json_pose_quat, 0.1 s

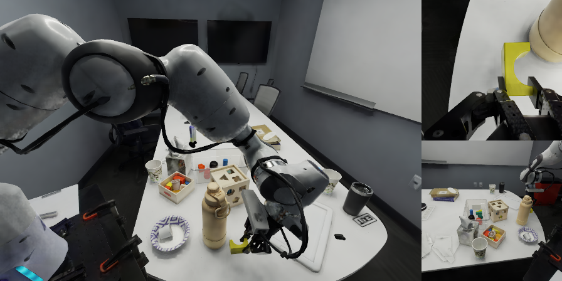R 475 -312 89, -36 30 -88, 64 77 0, 32. Camera 158 -478 657, 61 64 -46, 72 -69 0
{"arm": {"position": [0.475, -0.312, 0.089], "rotation": [0.228, -0.328, -0.913, -0.084], "gripper": 0.032}}

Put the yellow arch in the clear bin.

{"arm": {"position": [0.465, -0.306, 0.100], "rotation": [0.239, -0.337, -0.907, -0.081], "gripper": 0.000}}
